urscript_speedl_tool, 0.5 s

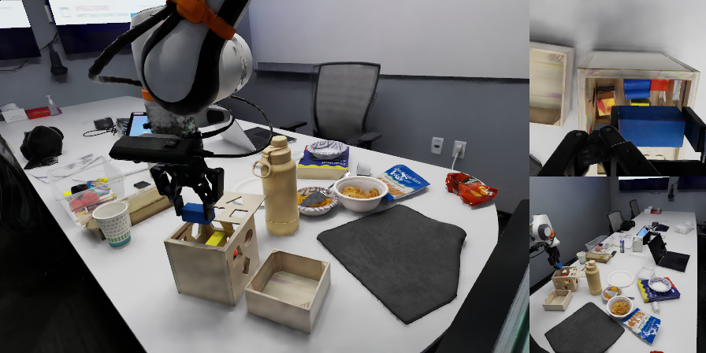R -164 299 507, -3 100 0, -95 -3 33, 60. Camera 495, -4 42 91, 100 9 0

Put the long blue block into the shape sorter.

speedl(in_tool([-0.001, -0.003, 0.001, 0.00, -0.01, -0.01]), a=5)
rq_move(195)
